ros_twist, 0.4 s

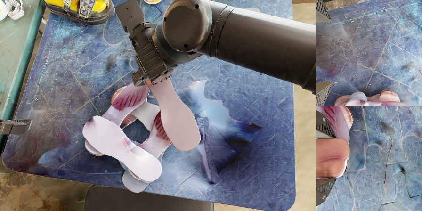R 448 -90 102, 24 17 -95, 48 -88 -3, 74. L 315 267 150, 28 -12 -95, -42 -91 -1, 108. Camera 158 -195 703, 31 14 -94, 4 -99 -14

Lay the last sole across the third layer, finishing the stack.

right_twist: {linear: {x: -0.026, y: 0.085, z: -0.003}, angular: {x: 0.03, y: 0.00, z: 0.41}}
right_gripper: {position: 0.033}
left_twist: {linear: {x: 0.000, y: 0.000, z: 0.000}, angular: {x: 0.00, y: 0.00, z: 0.00}}
left_gripper: {position: 0.108}
